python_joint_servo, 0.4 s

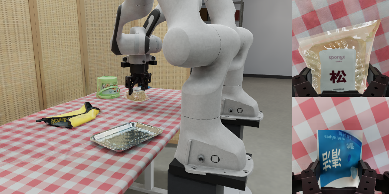R joints -19 25 -1 -123 1 148 48, 537 -442 66, 0 0 -100, -92 39 0, 52. L joints -24 37 -24 -105 24 138 -86, 456 -216 81, 4 0 -100, -34 -94 -1, 73. Camera -181 968 385, 43 -87 -24, -90 -44 -1
right.servo_j([-0.329, 0.442, -0.016, -2.144, 0.009, 2.584, 0.835])
right.gripper.move(0.052)
left.servo_j([-0.416, 0.643, -0.419, -1.827, 0.411, 2.410, -1.501])
left.gripper.move(0.073)

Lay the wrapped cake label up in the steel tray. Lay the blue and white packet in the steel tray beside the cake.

right.servo_j([-0.329, 0.431, -0.016, -2.154, 0.009, 2.582, 0.834])
right.gripper.move(0.012)
